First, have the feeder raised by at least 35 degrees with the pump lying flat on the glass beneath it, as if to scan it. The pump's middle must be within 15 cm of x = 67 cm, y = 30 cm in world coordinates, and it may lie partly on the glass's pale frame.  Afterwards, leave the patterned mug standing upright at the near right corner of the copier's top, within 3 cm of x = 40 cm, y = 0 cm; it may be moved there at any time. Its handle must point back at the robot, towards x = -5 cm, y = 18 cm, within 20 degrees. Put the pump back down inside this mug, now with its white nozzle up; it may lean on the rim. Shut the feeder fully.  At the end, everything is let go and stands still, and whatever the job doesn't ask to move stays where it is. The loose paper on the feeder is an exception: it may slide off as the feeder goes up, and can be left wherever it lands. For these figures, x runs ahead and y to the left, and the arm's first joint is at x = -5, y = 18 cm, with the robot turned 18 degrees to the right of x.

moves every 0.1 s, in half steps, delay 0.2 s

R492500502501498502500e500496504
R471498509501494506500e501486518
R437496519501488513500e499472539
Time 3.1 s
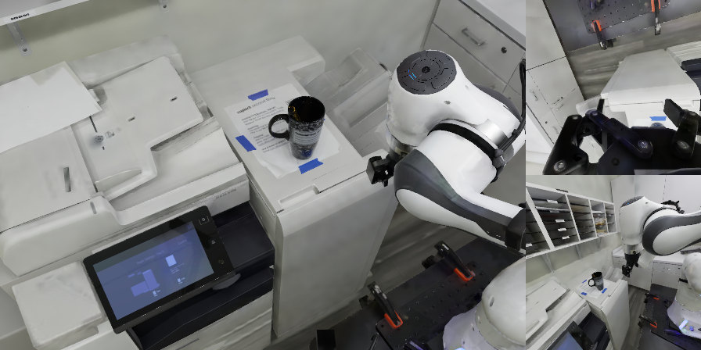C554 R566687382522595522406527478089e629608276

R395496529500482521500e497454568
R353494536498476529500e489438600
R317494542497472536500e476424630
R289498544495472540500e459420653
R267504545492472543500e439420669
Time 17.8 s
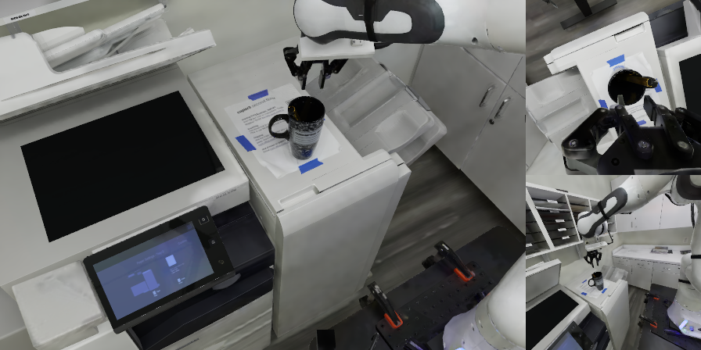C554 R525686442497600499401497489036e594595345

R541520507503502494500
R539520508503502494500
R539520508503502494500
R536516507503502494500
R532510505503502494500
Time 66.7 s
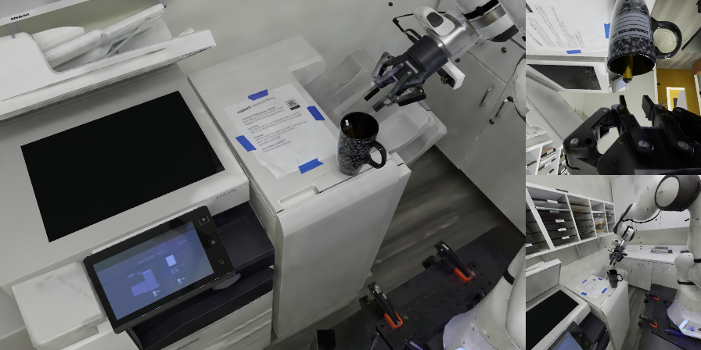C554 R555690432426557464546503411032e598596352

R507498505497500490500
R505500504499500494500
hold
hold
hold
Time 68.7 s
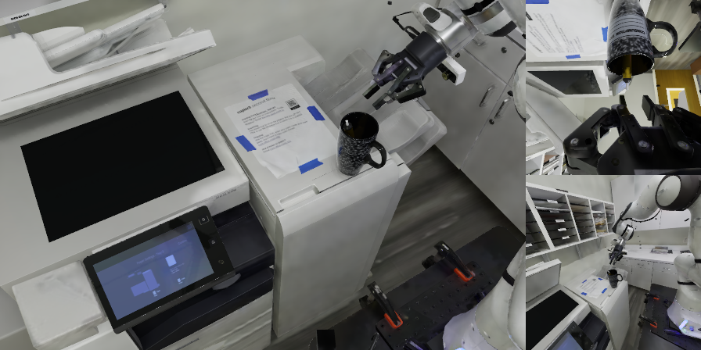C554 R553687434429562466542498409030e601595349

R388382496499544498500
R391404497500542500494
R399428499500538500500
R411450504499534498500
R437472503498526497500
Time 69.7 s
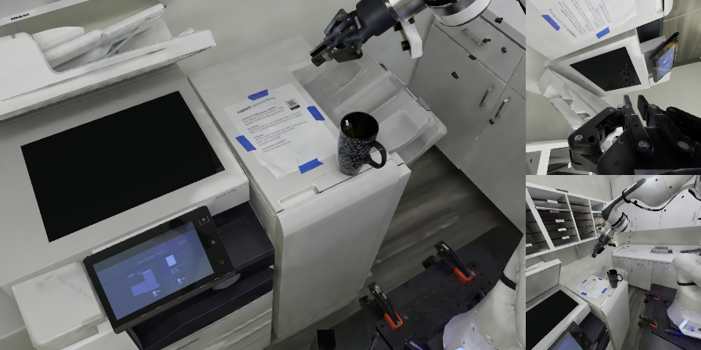C554 R520664440427568495503496400018e615592337

R430462523500528496493
R421460530501530493495
R432470526501524493500
R427474529502526492500
R424474536502528492500
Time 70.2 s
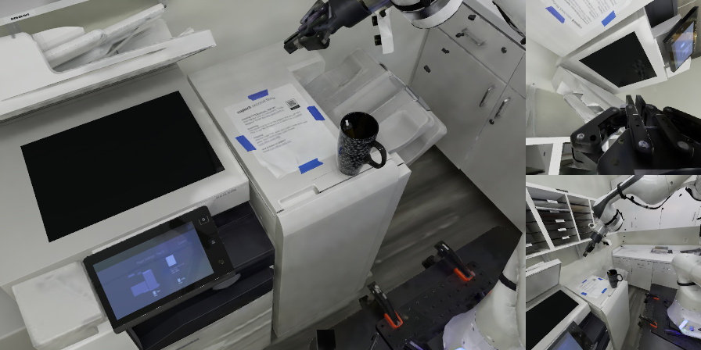C554 R507658442428569505489495401011e611591337

R416470538501532490500
R429474533502526492500
R424474533502526492493
R422472537502528492493
R415466540502532492495
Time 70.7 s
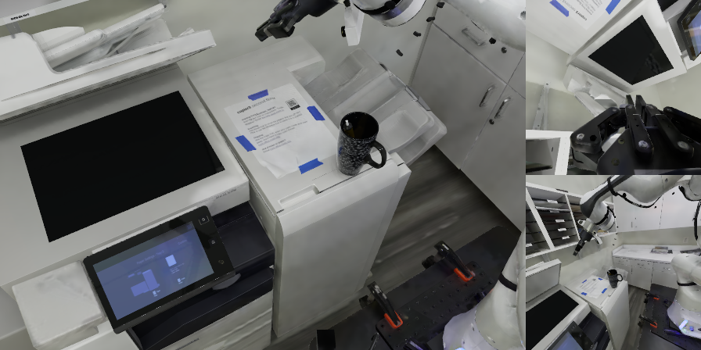C554 R492653446433573516473495404007e602592338

R427472534502526495500
R423472534502526495500
R420470538502528495500
R413466541503532494490
R424470536504526495496
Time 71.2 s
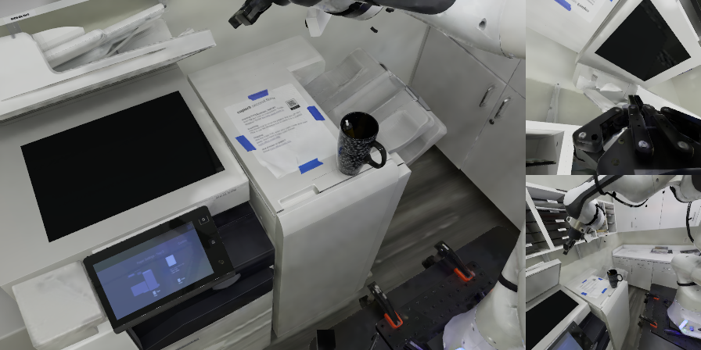C554 R481649449439576524460496409005e593594340

R416476535503526496496
R413480537503528496500
R413482537502528495500
R410504532502524495500
R412526526501522493500
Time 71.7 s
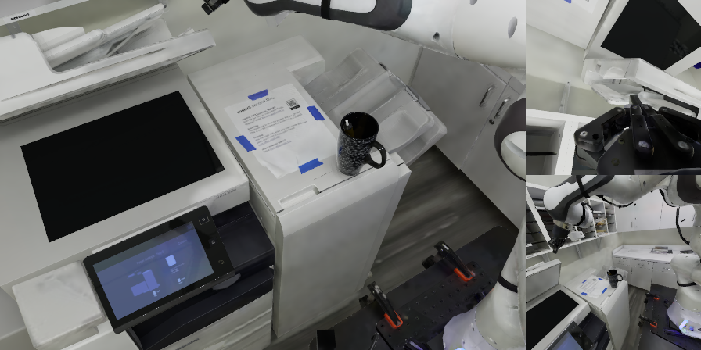C554 R467644453446577533446498416000e581598343

R433556515502516495500
R452574504502512495500
R482580487501508497500
R503576473502506499500
R515554473
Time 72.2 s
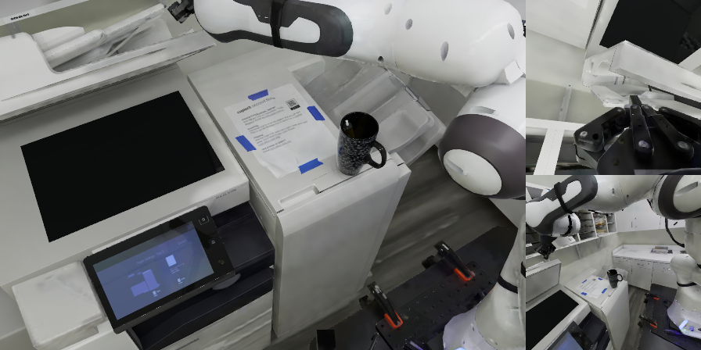C554 R454655453452579537439500421000e570603344

R528552459
R538556445497502499500
R544566434495500498500
R549582420491500496500
R552592416491500496500
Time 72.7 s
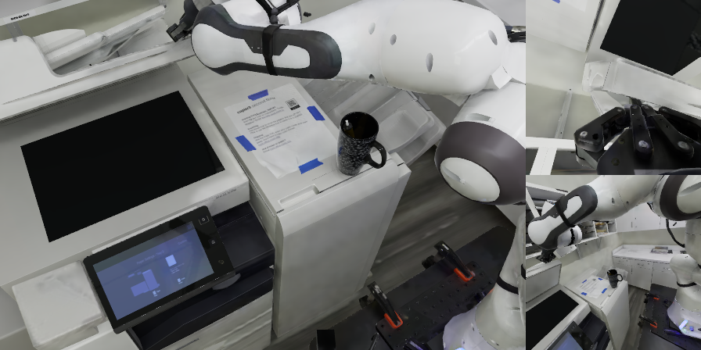C554 R455662451452578540437502422000e570603343

R553596414490500494500
R553600414490500494500
R553600414491500496500
R550598417491498496500
R548598418491498496500
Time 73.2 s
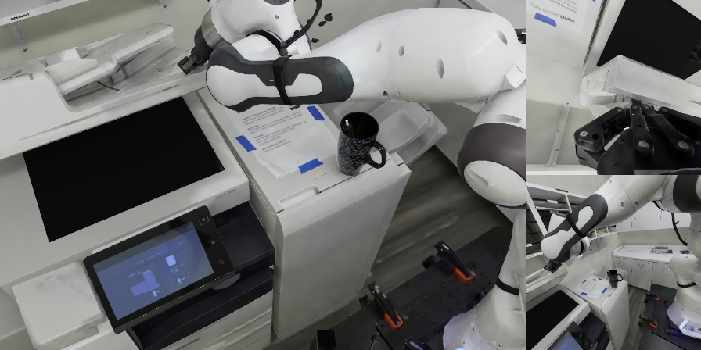C554 R460676441455580539437502422000e573600340

R548598421491498496500
R545596425492500498500
R543596426492500498500
R542596427492500498500
R538596428492500498500
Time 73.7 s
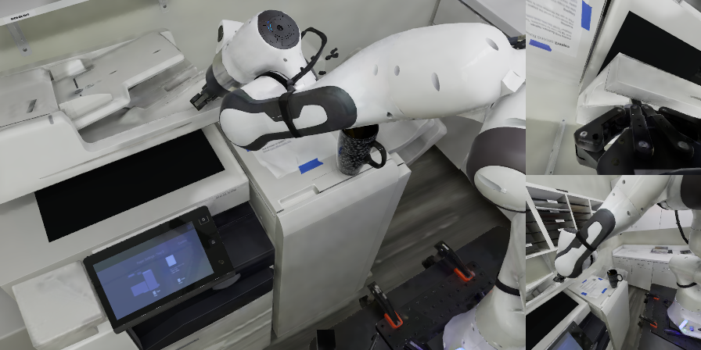C554 R465693433457582537437502422000e574600338

R534600433492500498500
R531604437492500498500
R526596444492500498500
R526600449494498497500
R526600451494496497500
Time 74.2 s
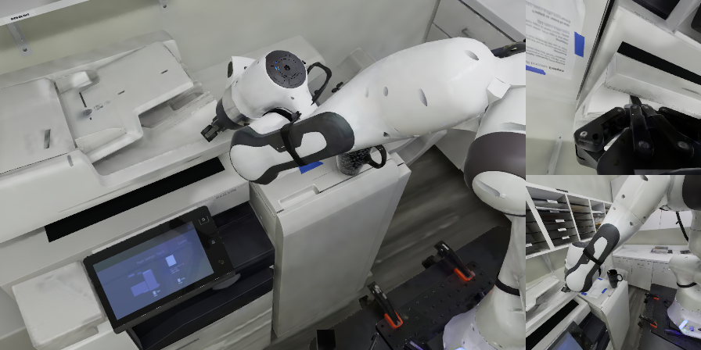C554 R469708425459584535436501423000e572601338

R522578458495496496500
R521572468
R519564476
R515550482
R515552485499498498500
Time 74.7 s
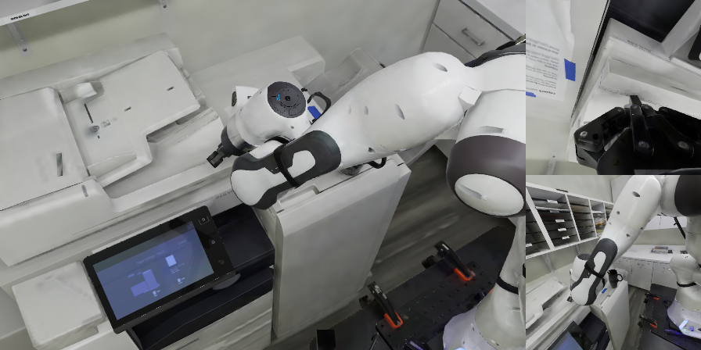C554 R471722419460586532437500422000e568603340

R514550488
R514544488
R513542490
R513536490
R513534490
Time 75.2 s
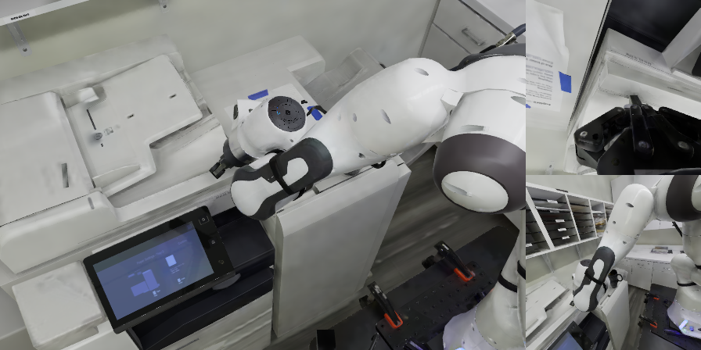C554 R472729418461586532437500422000e565606343

R512530493
R512528493
R515534489
R515538489
R515538489
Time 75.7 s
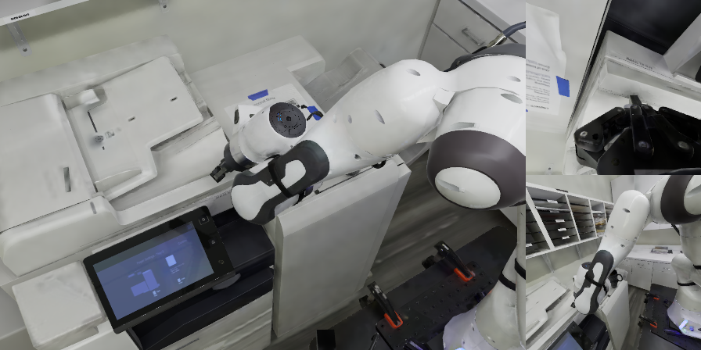C554 R472731418460586532437500422000e564607344

R515538489
R517538489
R517538490
R517538490497498495500
R517538490497498495500
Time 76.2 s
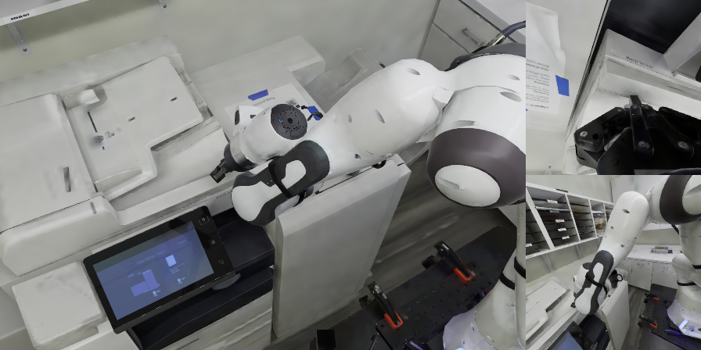C554 R472731418459585532437500422000e564607345

R517538490497498495500
R517538490497500495500
R517522489497500495526
R516504487497500495526
R515478485497500495540
R515454482497500495539
R511420471496500497540
R510390460496500500540
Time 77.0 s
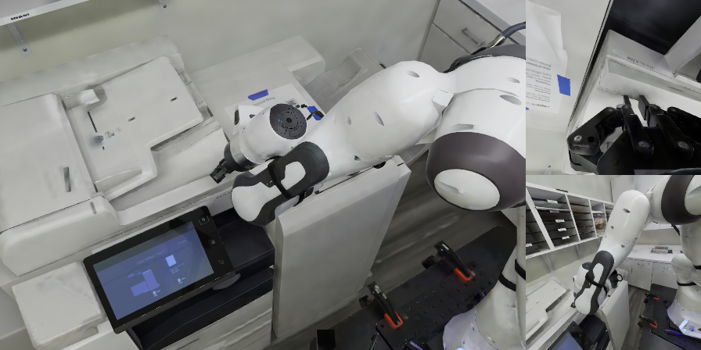C554 R473730418461586533438502422028e565606342

R515380453494500501540
R524384445492500502540
R534400442492502502535
R536416441491502500526
R534448449491502500518
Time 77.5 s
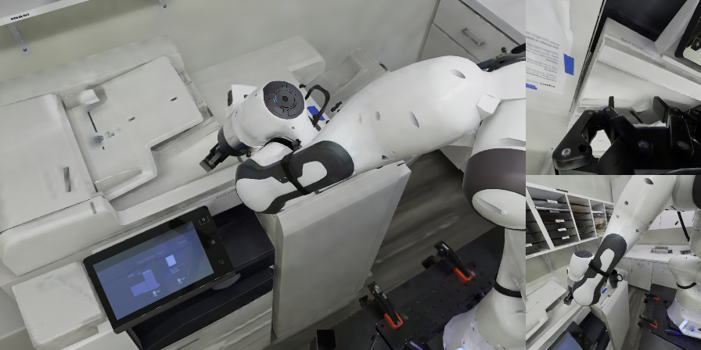C554 R471708414461586534438503422075e574599334

R528474459491500500510
R522492469492500502500
R517500477494500501500
R513502479
R510500481
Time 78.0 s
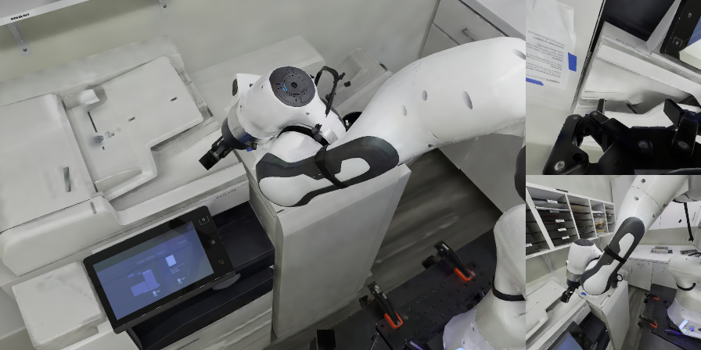C554 R474703411462586533437502422089e582595333

R509498483
R508496489
R506496494
R503496498
hold
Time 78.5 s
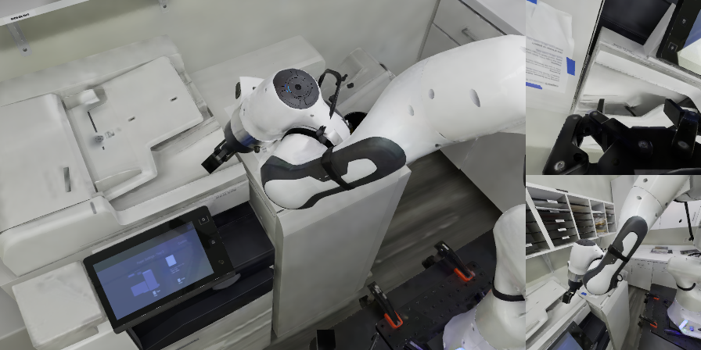C554 R475704409461587531438500422089e584595333

hold
R497502502
R497502502
R497502502
R497502502
R497502504
R497502504
R497502504
R497502504
R497502504
R497502504
R497502504
R497500504
R497498504
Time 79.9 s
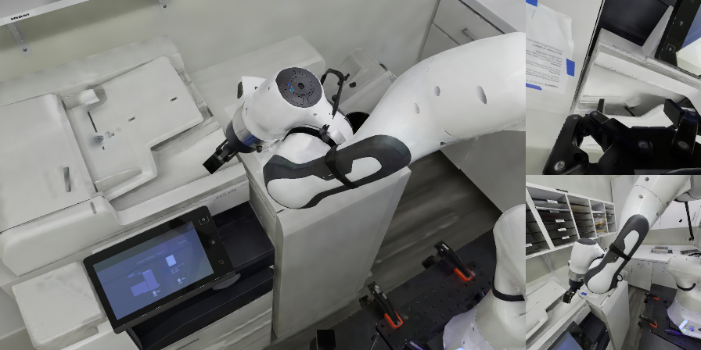C554 R476704408461587531438500422089e585594333

R495498503
R497498502
R497498502
hold
hold
hold
